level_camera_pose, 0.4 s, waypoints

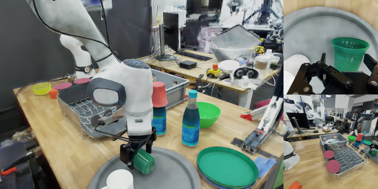R -34 476 490, -4 100 3, 66 1 75, 88. Camera 515, -2 42 91, 100 6 0
R491619372496600503566501575088

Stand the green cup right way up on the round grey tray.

R492620373507600493567500574088
